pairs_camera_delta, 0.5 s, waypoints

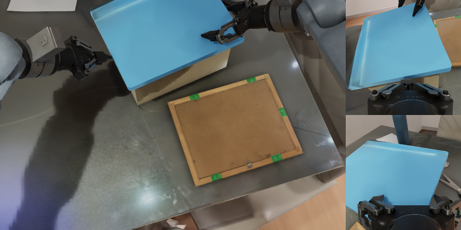R 96 -221 1034, -65 -7 75, 58 -68 44, 103. L -147 -131 998, 56 -11 82, 35 93 -11, 0. Camera 1028, 0 -37 -93

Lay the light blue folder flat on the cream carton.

R: position x=-4 y=+3 z=+3 rotation rx=+0.0 ry=+0.0 rz=-0.2 grip=-3 | L: position x=+2 y=+0 z=+2 rotation rx=+0.1 ry=+0.6 rz=+0.3
